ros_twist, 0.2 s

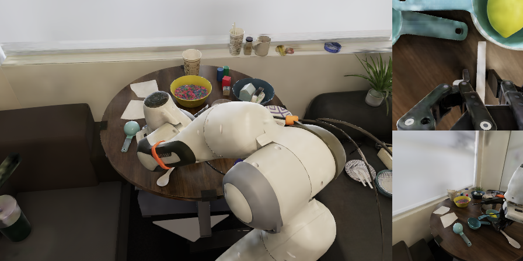R 407 209 13, 14 -7 -99, -49 -87 -1, 31. Camera -306 171 897, 70 -4 -71, -6 -100 0

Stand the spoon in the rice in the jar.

twist: {linear: {x: 0.000, y: 0.002, z: -0.001}, angular: {x: 0.00, y: 0.00, z: 0.00}}
gripper: {position: 0.031}
